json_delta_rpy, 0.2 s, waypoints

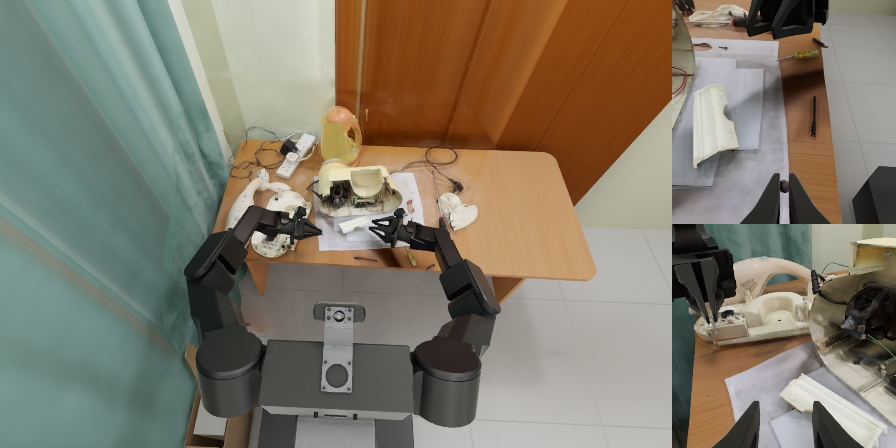R 555 -100 118, 33 94 -13, 93 -34 -11, 29. L 523 87 112, 4 -94 -35, -100 -6 4, 5. Camera -139 -5 1194, 54 3 -84, 4 -100 0

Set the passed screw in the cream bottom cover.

{"right": {"position": {"x": 2.3, "y": -11.8, "z": -4.5}, "rotation": {"roll": -2.1, "pitch": 3.4, "yaw": -7.6}, "grip": 0.30}, "left": {"position": {"x": 6.5, "y": 22.1, "z": 9.3}, "rotation": {"roll": 8.1, "pitch": -0.7, "yaw": 1.5}, "grip": 0.00}}
